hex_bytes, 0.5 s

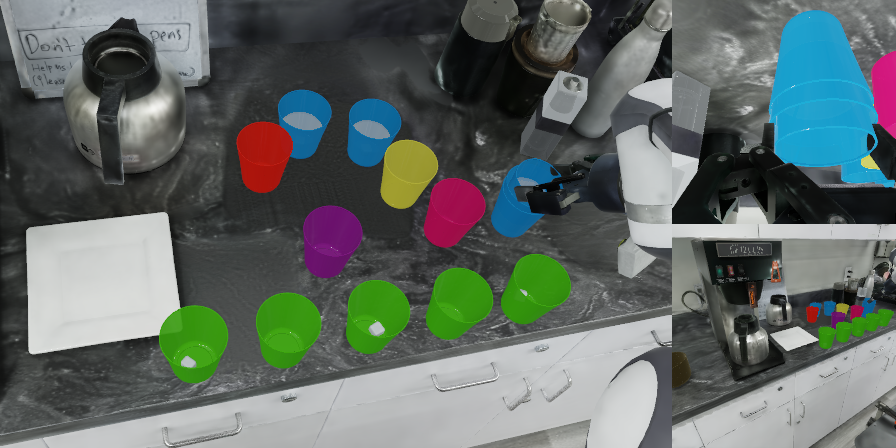R 403 745 579, -39 77 50, -80 -1 -61, 70. Camera 854, 13 83 54, 99 -15 0

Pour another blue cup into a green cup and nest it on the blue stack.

7FB8027FD800800800A77
